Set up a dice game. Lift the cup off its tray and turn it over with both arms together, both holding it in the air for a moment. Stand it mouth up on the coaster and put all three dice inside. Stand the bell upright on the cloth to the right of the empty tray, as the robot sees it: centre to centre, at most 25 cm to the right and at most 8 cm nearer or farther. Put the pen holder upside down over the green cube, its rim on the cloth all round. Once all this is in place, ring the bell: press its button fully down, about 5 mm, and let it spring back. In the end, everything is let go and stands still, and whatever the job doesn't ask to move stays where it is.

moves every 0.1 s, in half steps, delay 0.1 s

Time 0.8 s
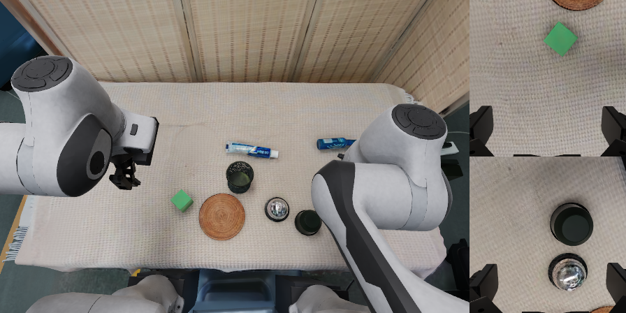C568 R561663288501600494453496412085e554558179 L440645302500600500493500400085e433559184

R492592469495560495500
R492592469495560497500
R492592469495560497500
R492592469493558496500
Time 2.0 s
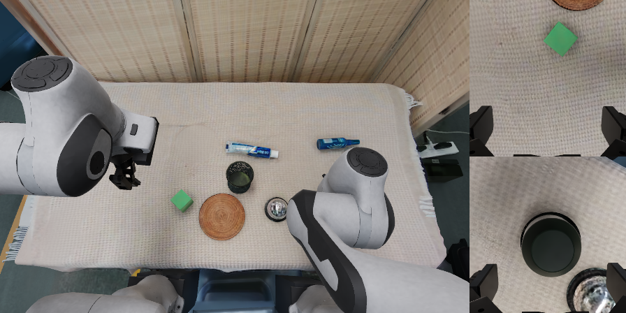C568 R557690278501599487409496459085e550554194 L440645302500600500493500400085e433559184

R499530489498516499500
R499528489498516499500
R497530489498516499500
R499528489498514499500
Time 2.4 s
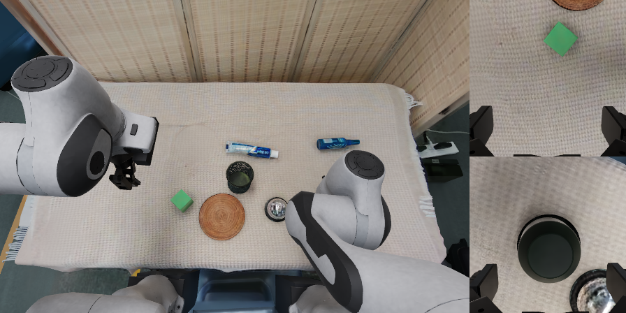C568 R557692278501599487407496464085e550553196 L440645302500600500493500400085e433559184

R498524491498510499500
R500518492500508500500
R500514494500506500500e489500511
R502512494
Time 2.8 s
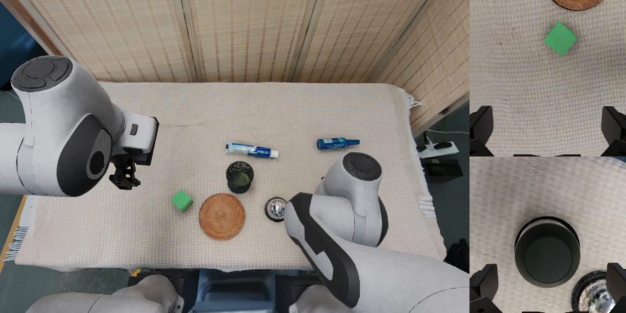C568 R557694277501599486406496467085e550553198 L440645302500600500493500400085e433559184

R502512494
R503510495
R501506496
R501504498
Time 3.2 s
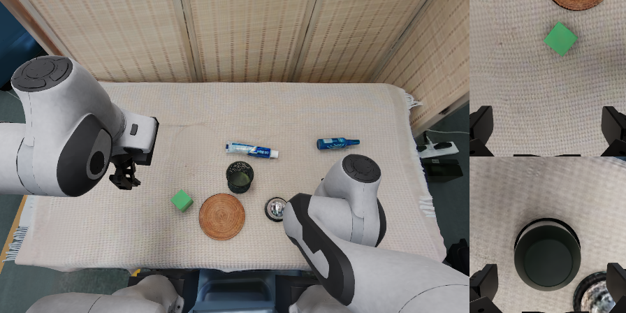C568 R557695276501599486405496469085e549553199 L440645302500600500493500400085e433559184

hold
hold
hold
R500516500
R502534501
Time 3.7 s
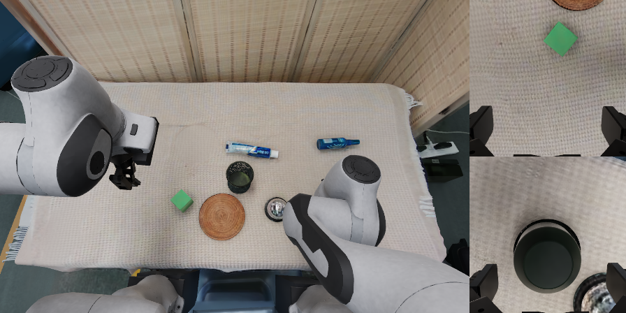C568 R557695276501599486405496469085e549552201 L440645302500600500493500400085e433559184

R500550500
R501556498
R499548498
R498542499
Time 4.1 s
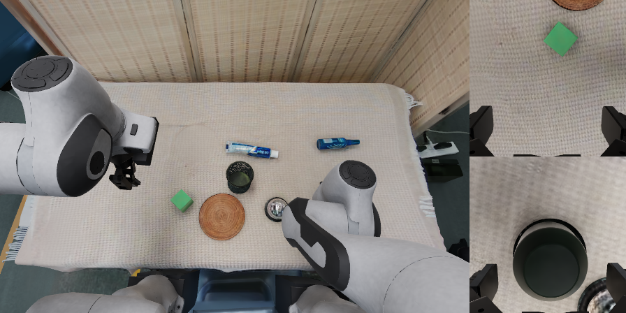C568 R557702276501599487405497469085e550552208 L440645302500600500493500400085e433559184

R499534502
R499530504
R501526504
R501524504
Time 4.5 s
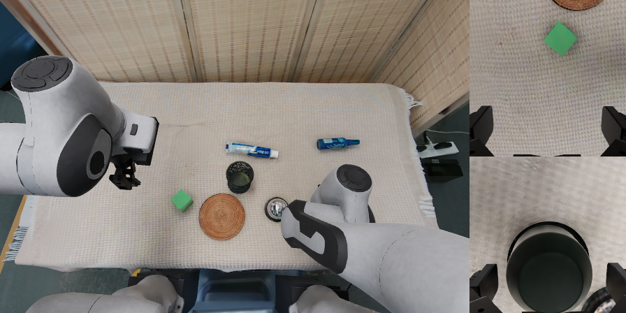C568 R557706276500599487405496469085e552551216 L440645302500600500493500400085e433559184

R500522506
R500522506
R500518508
R498512508
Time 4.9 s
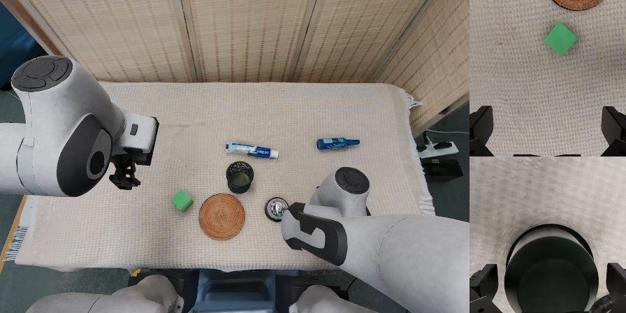C568 R558709275500599487405496468085e554551221 L440645302500600500493500400085e433559184

R497506510
R497502510
R497500510
R499500510
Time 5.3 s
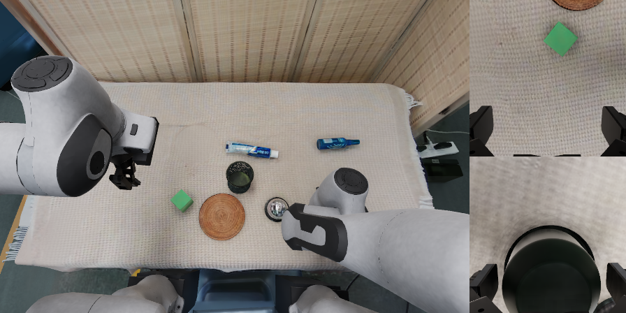C568 R557710276500599487405496468085e555552223 L440645302500600500493500400085e433559184

R498500508
R499500504
hold
hold
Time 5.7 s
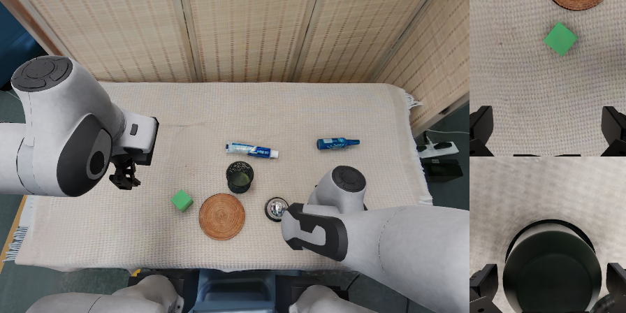C568 R557710277500599487405496469085e555552224 L440645302500600500493500400085e433559184

hold
hold
hold
R501498498500500500460 L513502499493494494500
R501500498500500500460 L525506498489488489500
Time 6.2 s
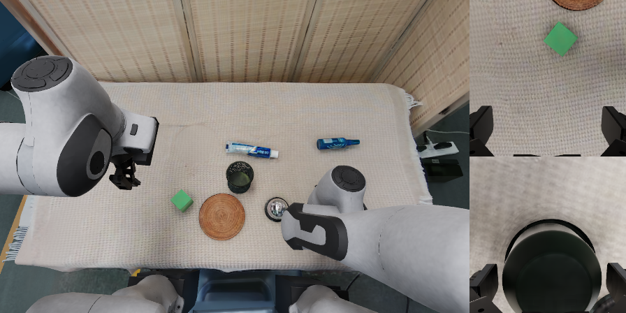C568 R557710277500599486405496469082e555552224 L440645302500600500493500400085e433559184

R501500498500500500460 L542508499480480480500
R501500498500500500460 L552512499473474476500
R499494496500500500460 L558514501470472473500
R500488492500500500460 L561514504468470473500
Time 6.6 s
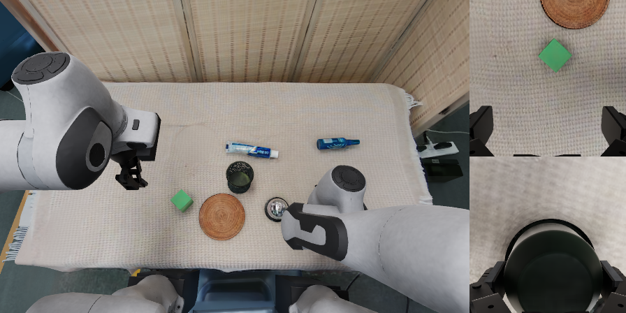C568 R557710277500599487405496469069e555552223 L446646301512599492504491400085e433557189

R500476492500500500460 L563514504468470473500
R500464494 L563512504466470472500
R499442496 L563512504466472472500
R497422497 L563510504466472472500
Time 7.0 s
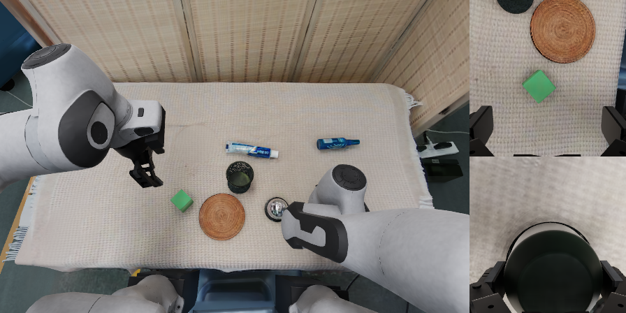C568 R558707276501599485405496470069e552552216 L454648301527595481515477404085e433554198

R496406499510492509490 L563510504468472473500
R495394503516486517490 L563510504468470473500
R495396503524478527490e285596306 L563510504468470473500
R504404501532472529490e251636330 L563508504466472472500
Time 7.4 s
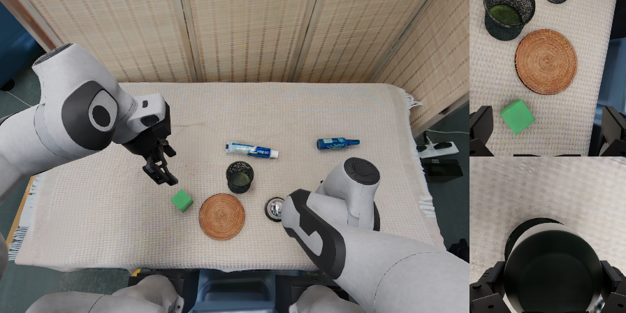C568 R555696276492599487407488467069e540556202 L462650301540588475523464410085e433552204

R512414503535470530490e273644373 L561508504466472472500
R516422510538468529490e326626414 L561508504466472472500
R507432519539470531490 L561508504468472473500
R492444521538470535490 L561508504468472473500
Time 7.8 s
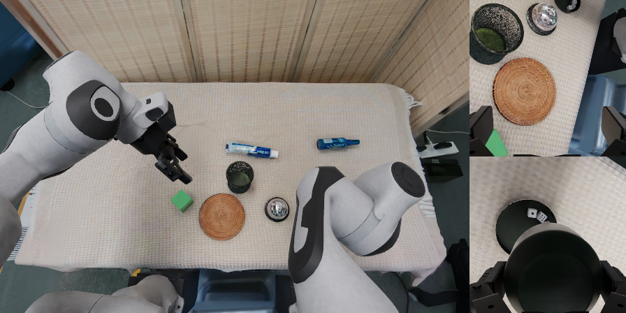C568 R556685277477597498415479452069e518567188 L470651301555578470529448419085e433551211

R478454529537470539490 L561508504468472473500
R467460537536470543490 L562510502468472473500
R460466543534470544490 L562510502468472473500
R456466550533470546490 L560512499468472473500
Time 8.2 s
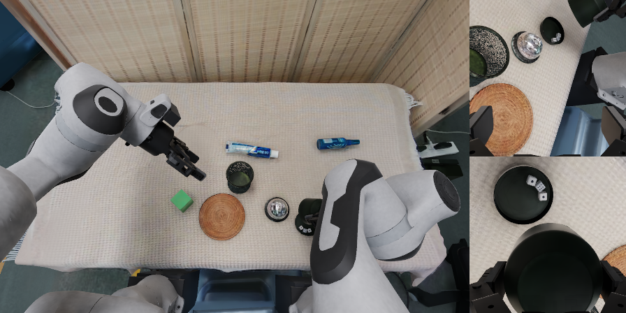C568 R553679281460591508427474437069e517567189 L478652302569566469531435431085e433551217

R454466558533468548490 L561512498466472472500
R452464562533470548490 L559512497466472472500
R454464564532470550490e593436593 L559512497468472473500
R454464564532470550490 L559512497468472473500
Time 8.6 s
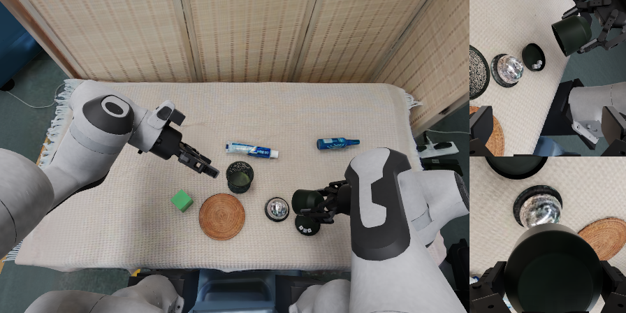C568 R547675287442580512444470423069e526560197 L486654302580552471531422445085e433551223

R456462565532470550490 L559512497468472473500
R455462567532470550490 L559510497468472473500
R457462567534472550490 L556510498468472471500
R457462567534472550490 L556510498468472471500
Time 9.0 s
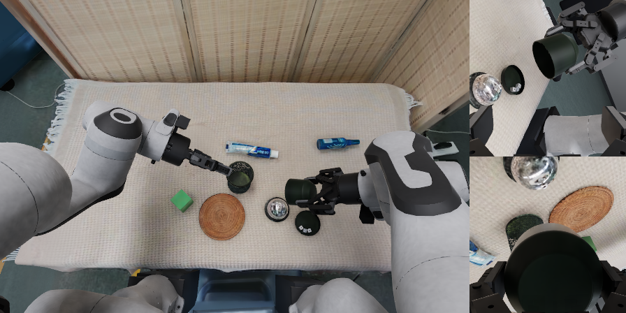C568 R542671294425565510463471412069e539554208 L495655302590538477526412460085e434551228

R459462568534472550490 L556512498468472471500
R460462566534472550490 L556512498468474473500
R459462568532474550490 L556512498468474473500
R462464566532474550490 L556512500468474473500
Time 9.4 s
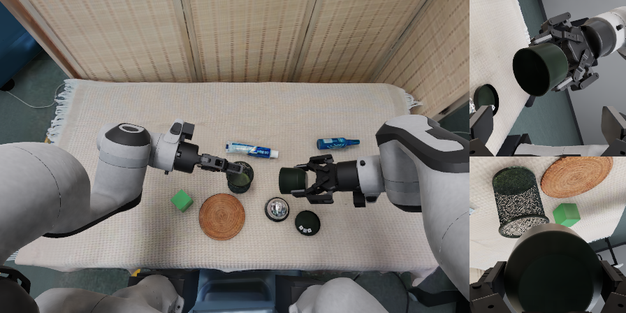C568 R535665301411545505484479403069e555552222 L503656303597521487517404477085e436552233

R472472552525482540490 L539510500477480479500
R476474550523484537490 L537510500478482482500
R479476542522484533490 L535506501480484482500
R480476538521484530490 L535504499482484483500
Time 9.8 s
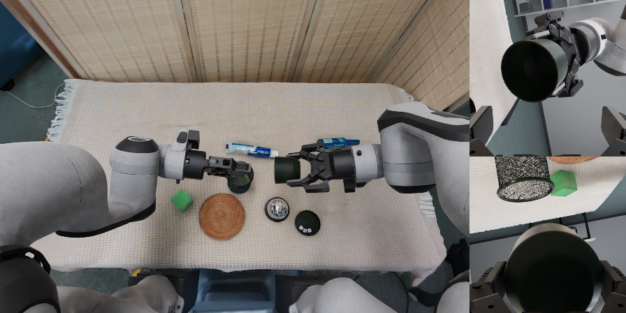C568 R532663307405532501494486401069e565553231 L508657303599512494512402487085e437553237

R484480531518488526490 L530506498485488486500
R483484524515488521490 L526506497487490486500
R484486521514488518490 L521504497487490488500
R483486518514486518490 L521504499489490489500
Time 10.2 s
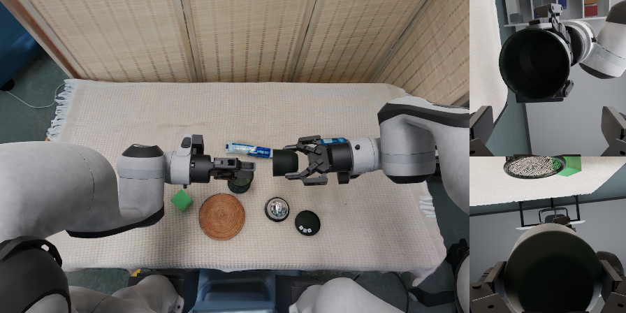C568 R530661311402521498500492400069e573556237 L511658303600506499506400494085e438553239

R481484518514486516490 L523506498489490489500
R478486519514486516490 L523506498489490489500
R479488517514488516490 L521506497489492489500
R482490512511490513490 L517504498492494492500
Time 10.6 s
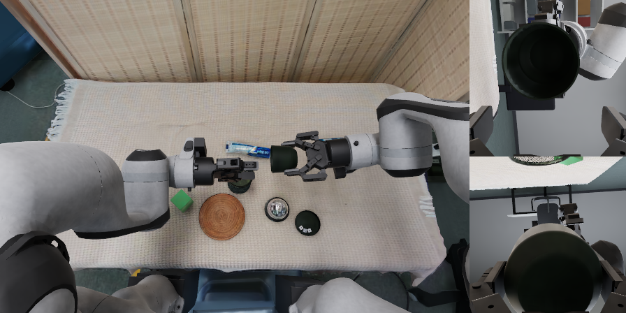C568 R529659313401516495504496400069e576557240 L513658303600503503503400497085e439553240

R486492507508492508490 L511504499494496492500
R489494503507494506490 L509502498495496495500
R489494503507494504490 L507502498495496495500
R489494501507494504490 L507502498497498495500
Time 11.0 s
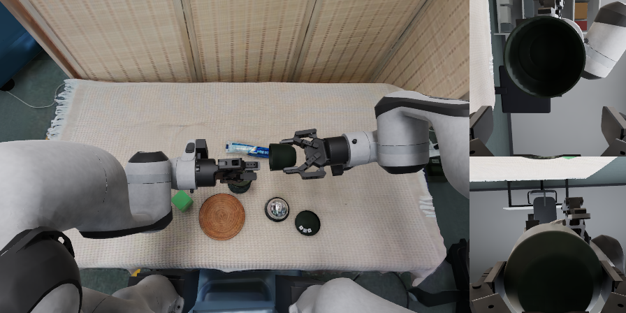C568 R529659313401514494506497400069e578558242 L514658303600501504501400499085e439554242

R487494501507494504490 L507502498
R489494501505496503490 L505502497
R494498500
hold
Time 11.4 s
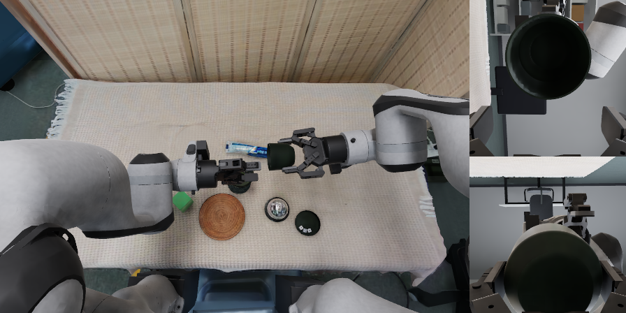C568 R527658313401513492508500400069e578559242 L515659303600500504500400501085e440554242

hold
hold
hold
L515496504
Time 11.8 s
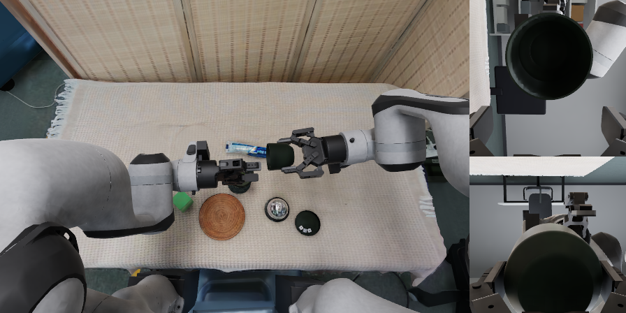C568 R527659313401513492508500400069e578559243 L515659303600500504500400500085e440554242

L533492509
L549492509
L558496509
L558502514
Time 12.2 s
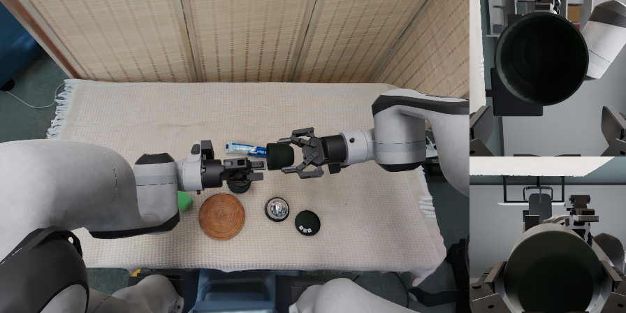C568 R527659313401513492508500400069e578559243 L520657303600498505498400500085e441554242

L557508517
L539510531
L524512542
L510512546
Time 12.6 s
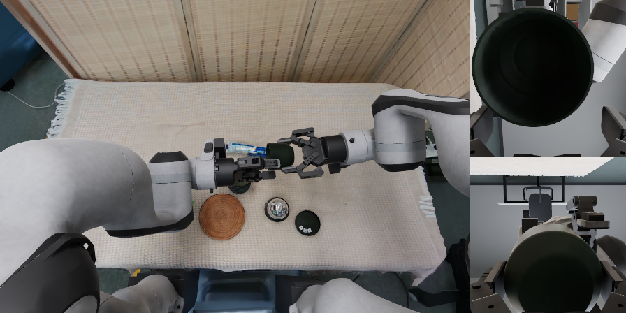C568 R527659313401513492508500400069e578559243 L527656305600498504498400499085e443555244

L504512538497498505500
L501510535497498505500
L498508532497498505500
L498506532495500505500
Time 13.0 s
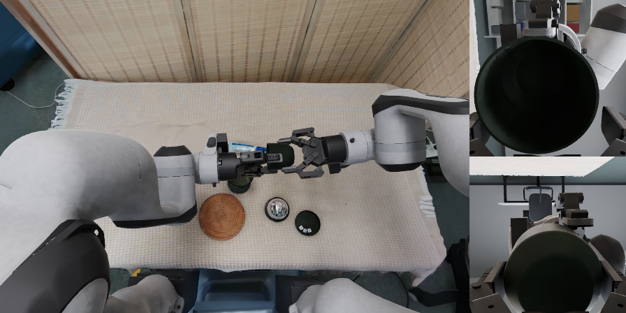C568 R527659313401513492508500400069e579559243 L528657308600498504498400498085e445556246

L495506534495500505500
L495506536495500505500
L493506535495500505500
L492504529495500505500
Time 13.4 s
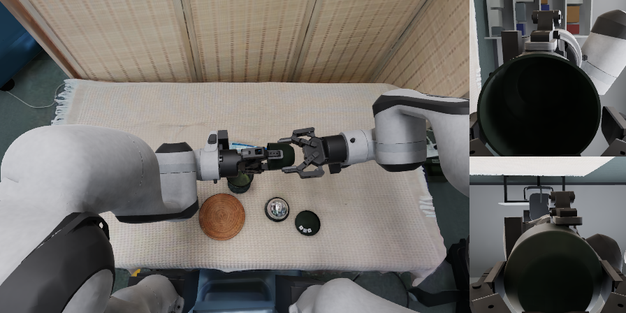C568 R528658314401512492508500400069e579559243 L529657311600498505498400498085e445556248

L492504523495500505500
L492504516495500505500
L490504514495500505500
L491504512495500505500
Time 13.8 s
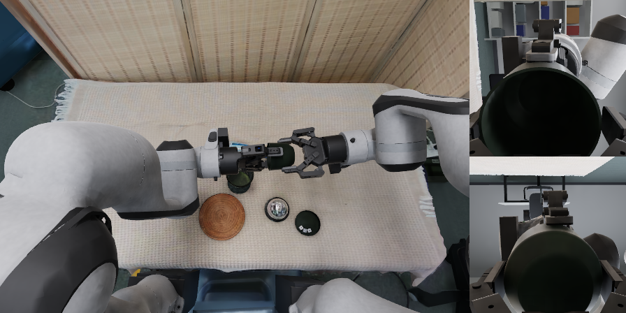C568 R528658314401512492508500400069e579559243 L529657312600498505498400498085e445557249

L491504512495500505500
L493504511
L495502505
hold
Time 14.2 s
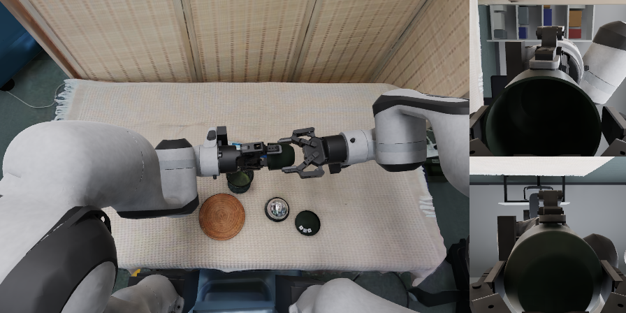C568 R528658314401512492508500400069e579559243 L528657314600500506499400500085e445557249

hold
hold
L501500498502502501460
L501500498502502501460
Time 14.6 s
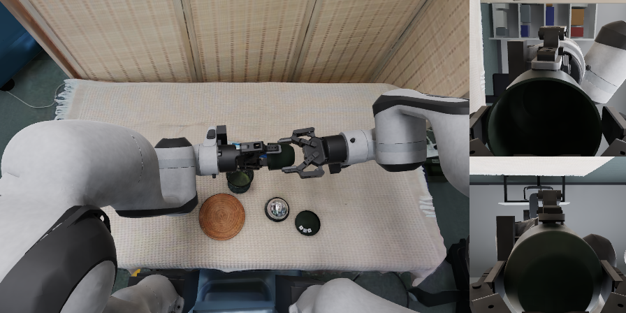C568 R528658314401512492508500400069e579559243 L528658314600500505500400501082e445557249

L500498500502500501460
L502494501501500498460
L501494502501500498460
L501494502501500498460
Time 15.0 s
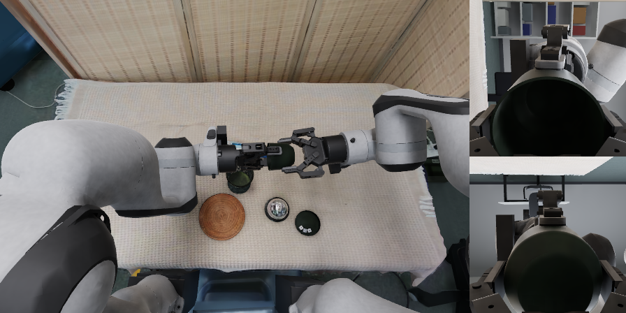C568 R527658313401512492508500400069e579559243 L528658314600501504501400501072e445557249

L501494502501500498460
L501494502
L501494502
L501494502
L501494502
L501496502
L501496502
L501496502
L500496500
L500496500
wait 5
R498502499498500499516
R498502499498500499516
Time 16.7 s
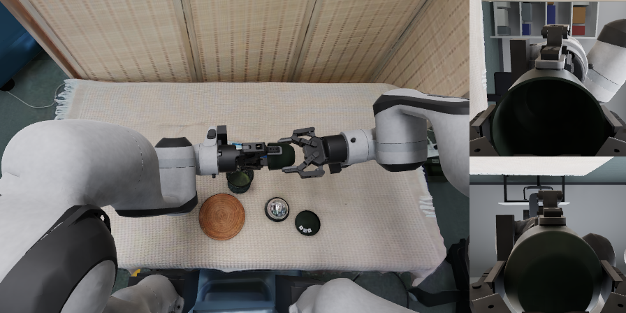C568 R527658313401512492508500400071e578559243 L528658314600501504500400500072e445557249

R508502500498500499516
R518500503500500500511
R550492507502500499500 L472516490498498508490
R578488508503500497500 L444522483499498512490
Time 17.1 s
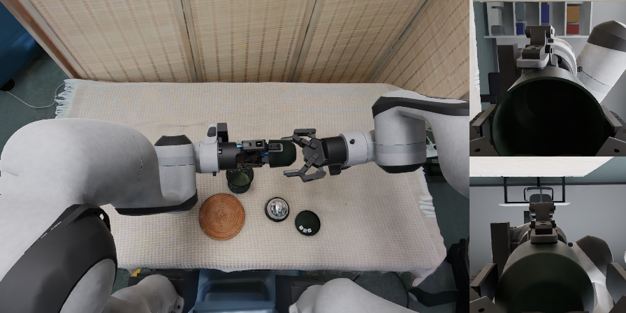C568 R528659313401513492508499400084e579559242 L528656315600498504498400499072e444557249

R597484507503498497500 L423522479498498516490
R592494489502498484500 L415526461498498531490
R576504471501494471500 L418530441496500545490
R552516454501494459500 L427532425495500557490
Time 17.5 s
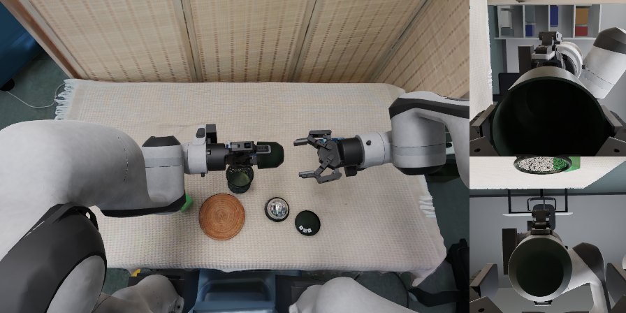C568 R541662311402521493507498400084e579558240 L518660313600508505508400500072e441555244

R536526443501494451500 L431528417496500561490
R528532435500494444500 L431528416498500562490
R525536428501494440500 L432530414498500564490
R523538428502494438500 L432532414500498564490
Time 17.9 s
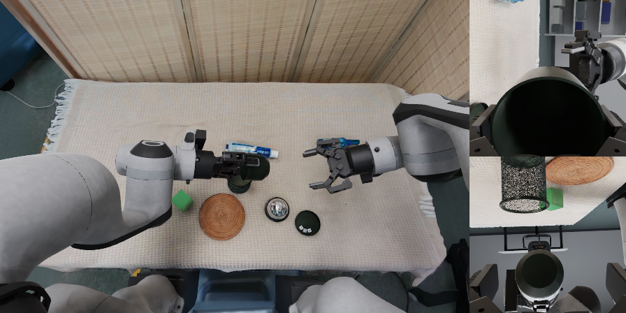C568 R547668303410543491508495400084e571554233 L509664305594535503535406502072e437552227

R523540428502496438500 L429534415500498564490
R524540426502496438500 L428536419501498565490
R526540426502496438500 L426536422502498563490
R528542427502494438500 L430544430502498563490
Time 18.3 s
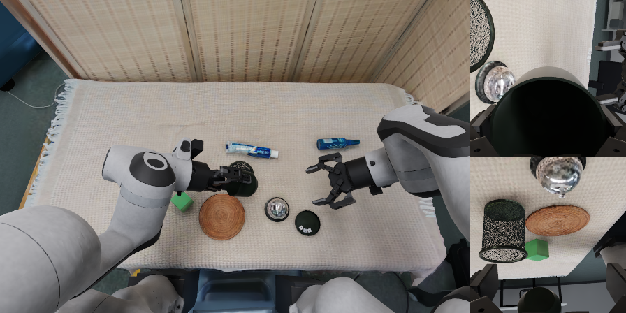C568 R550677292428569489508493401084e554552221 L499669293577563500563423504072e434552207

R528540427502494438500 L433550439504496563490
R527542431500494438500 L439562451504496563490
R528544435500494438500e394526399 L444570460504498563490
R525550445500494438500e408530409 L449580472504498563490
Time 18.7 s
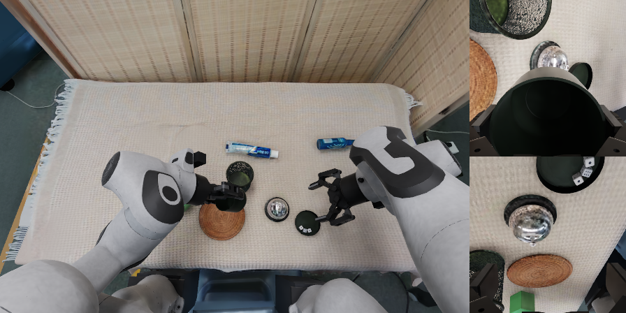C568 R554684283448584488507490401084e542553211 L494676286559581499581441505072e434554198

R523554454502494438500 L455586482504498563490
R518562470502494438500 L461592490504498563490
R515566481501496440500 L467598493504500563490
R508568492501496449500 L472596497503500559490
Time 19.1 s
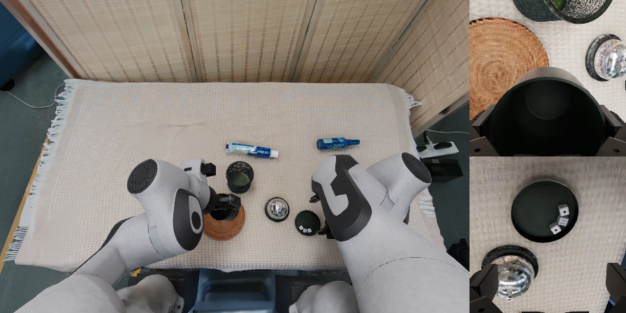C568 R557694277477596487506488401084e533556204 L489687282532595499595468505072e440554199

R500562500501496459500 L481586501501500550490e570490593
R495556505499496471500 L490572506502500540490
R490542508498498483500 L499550510501500527490
R489536510498498491500 L503534511504500518490
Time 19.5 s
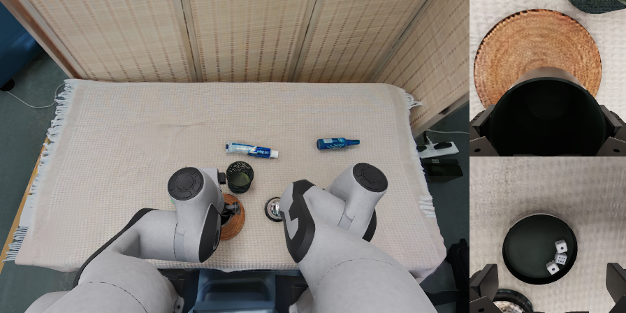C568 R559702275498599488504488401084e531556207 L485698280509600498599491505072e448553208

R491532512 L505524512503502511490
R489532511 L505520512506502508490
R487530511 L504516509507502506490
R485528510497500503500 L504516509507502506490
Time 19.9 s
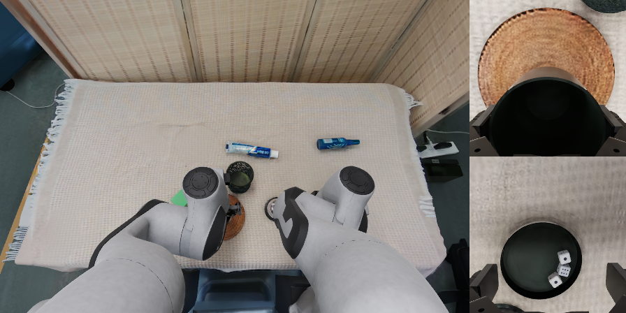C568 R559706275501599488504488401084e534555213 L485701281504600497600496506072e451552213

R485526510e533494556 L504514507505502505490
R482524512498500501500e531496554 L506514510505502505490
R482520514 L506512510505502505490
R481512518 L508510508505502503490
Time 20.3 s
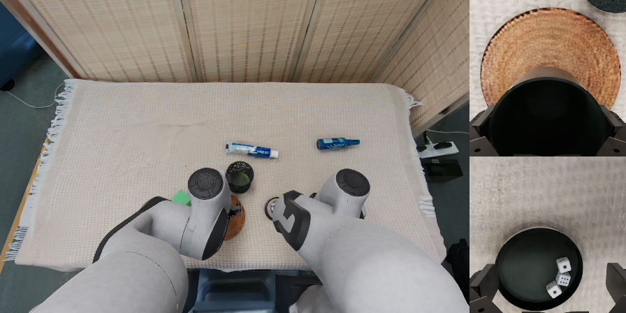C568 R560710274503599487504486401084e537554219 L485702281500600497600500506072e452552215

R481506518 L508508508506502502490
R480502520 L509506506506502500490
R482500520 L508506508506504500490
R482500520 L506506508506504500490
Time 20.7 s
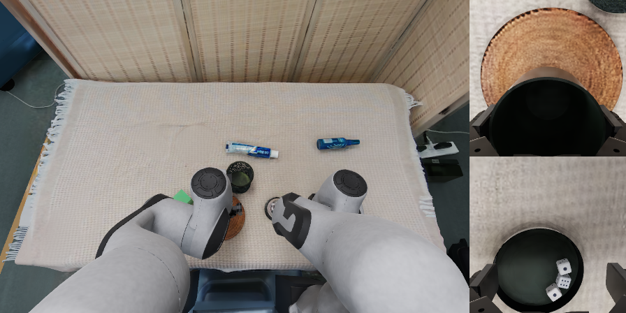C568 R559711274502599486504486401084e539554221 L485702281500600497600500506072e452553216

R485500517 L505506505
R489500511 L501504502
R495500505
hold
